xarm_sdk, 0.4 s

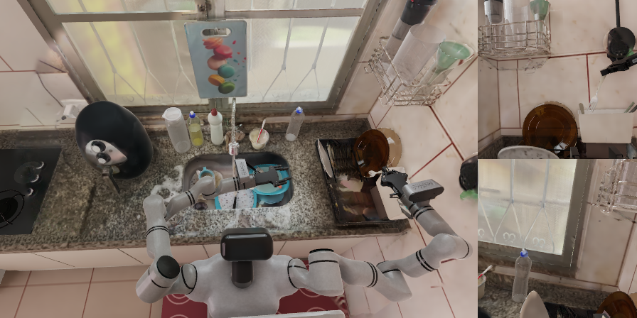R 324 -533 340, 93 7 -36, 14 -98 17, 2. L 384 -199 227, 17 -98 0, -98 -17 -4, 40. Camera -108 20 1150, 53 -3 -85, -5 -100 0
right.set_servo_cartesian([324.3, -533.3, 340.0, 155.1, -66.9, 31.1])
right.set_gripper_position(27)
left.set_servo_cartesian([384.5, -198.9, 227.2, -83.6, -87.7, -176.4])
left.set_gripper_position(532)

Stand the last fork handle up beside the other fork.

right.set_servo_cartesian([319.5, -586.1, 343.6, 153.6, -63.8, 28.5])
right.set_gripper_position(0)
left.set_servo_cartesian([377.5, -189.3, 227.1, -78.8, -88.5, -182.0])
left.set_gripper_position(526)
